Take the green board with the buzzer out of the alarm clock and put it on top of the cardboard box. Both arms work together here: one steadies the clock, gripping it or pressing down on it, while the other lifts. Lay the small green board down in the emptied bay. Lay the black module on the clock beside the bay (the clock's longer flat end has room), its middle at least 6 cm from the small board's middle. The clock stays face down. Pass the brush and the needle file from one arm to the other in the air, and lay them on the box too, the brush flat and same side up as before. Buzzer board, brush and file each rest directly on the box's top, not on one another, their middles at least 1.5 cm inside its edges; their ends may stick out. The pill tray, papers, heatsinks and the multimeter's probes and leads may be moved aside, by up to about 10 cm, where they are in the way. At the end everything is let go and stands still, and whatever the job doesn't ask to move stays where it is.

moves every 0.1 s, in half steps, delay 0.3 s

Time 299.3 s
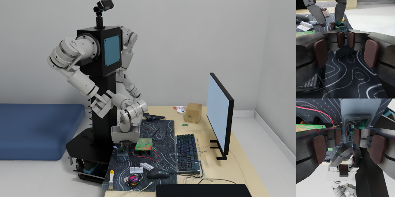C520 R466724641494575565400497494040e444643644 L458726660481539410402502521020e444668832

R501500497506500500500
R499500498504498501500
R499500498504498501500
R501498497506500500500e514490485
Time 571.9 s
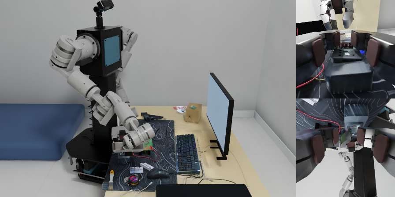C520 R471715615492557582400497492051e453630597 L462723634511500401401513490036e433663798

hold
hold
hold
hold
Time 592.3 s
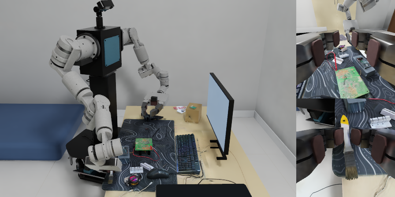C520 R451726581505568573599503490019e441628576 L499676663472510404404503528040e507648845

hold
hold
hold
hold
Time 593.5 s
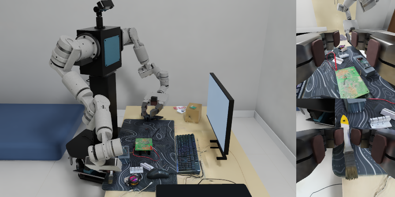C520 R451726581505568573599503490019e441628576 L499676663472510404404503528040e507648845

hold
hold
hold
hold
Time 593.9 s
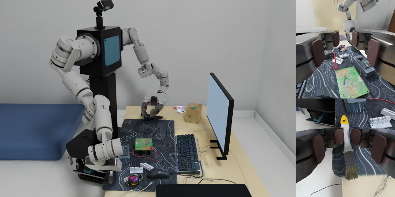C520 R451726581505568573599503490019e441628576 L499676663472510404404503528041e507648845

hold
hold
hold
hold
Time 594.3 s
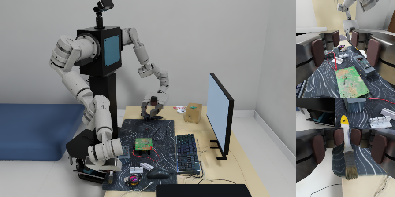C520 R451726581505568573599503490019e441628576 L499676663472510404404503528040e507648845

hold
hold
hold
hold
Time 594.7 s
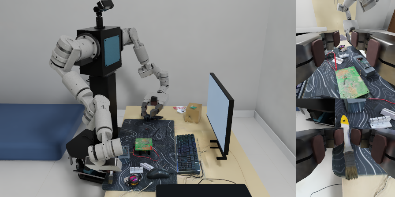C520 R451726581505568573599503490019e441628576 L499676663472510404404503528040e507648845

hold
hold
hold
hold
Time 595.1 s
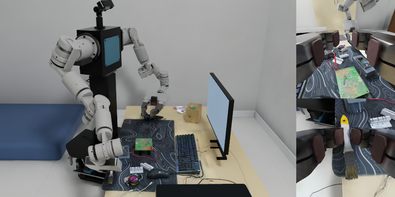C520 R451726581505568573599503490019e441628576 L499676663472510404404503528040e507648845

hold
hold
hold
hold
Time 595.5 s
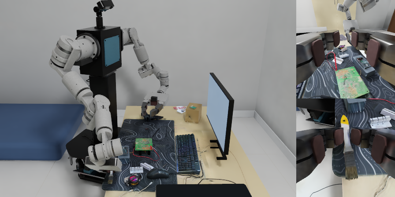C520 R451726581505568573599503490019e441628576 L499676663472510404404503528040e507648845

hold
hold
hold
hold
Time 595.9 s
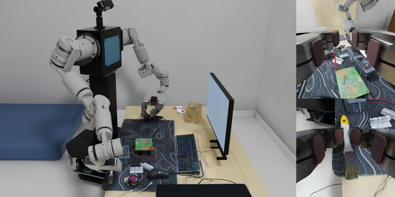C520 R451726581505568573599503490019e441628576 L499676663472510404404503528041e507648845

hold
hold
hold
hold
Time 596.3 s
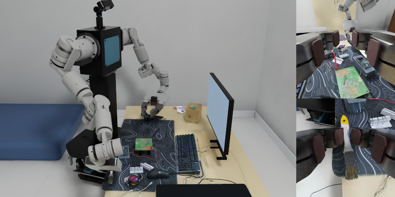C520 R451726581505568573599503490019e441628576 L499676663472510404404503528040e507648845

hold
hold
hold
hold
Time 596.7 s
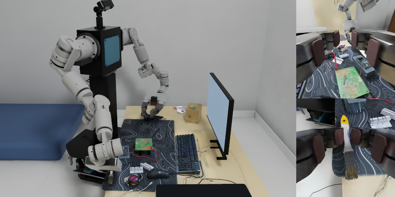C520 R451726581505568573599503490019e441628576 L499676663472510404404503528040e507648845

R506490506
R512478511
R526456520500504500500
R535438528
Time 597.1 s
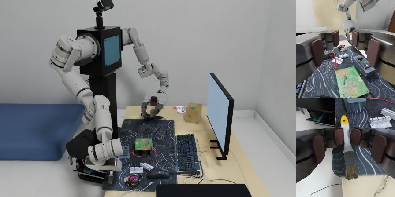C520 R451726581505568573599503490019e442627577 L499676663472510404404503528041e507648845

R542432534500504500500
R542430534498506501500
R542430534497506499500e538488548
R542430536499506498500e530490544
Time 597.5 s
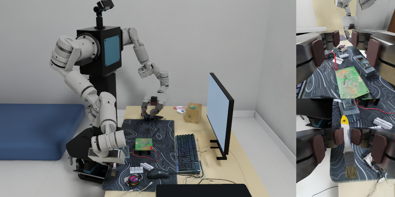C520 R456716585507568573599503488019e448625583 L499676663472510404404503528040e507648845

R541436539500506500500
R542438542500506500500
R544442552500506500500
R546448558500508500500
